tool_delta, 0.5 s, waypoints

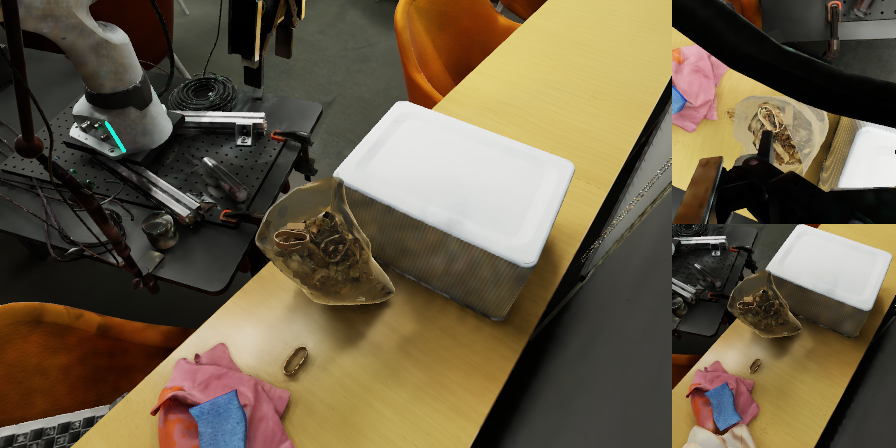R -84 297 476, -14 98 -11, 29 15 95, 87. Camera 683, 0 79 62, 100 0 0

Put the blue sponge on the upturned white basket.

R450377603457516568500
